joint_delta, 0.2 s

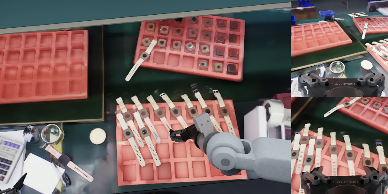R joints -134 -27 94 136 130 -22 55, 407 -129 137, 50 18 -84, 34 -94 0, 101. L joints 136 -49 -111 -122 -58 31 46, 301 442 228, 75 -32 -58, -38 -92 2, 101. Camera 185 32 1042, 35 -4 -93, -11 -99 0

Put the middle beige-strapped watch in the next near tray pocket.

R516583490507460440452501
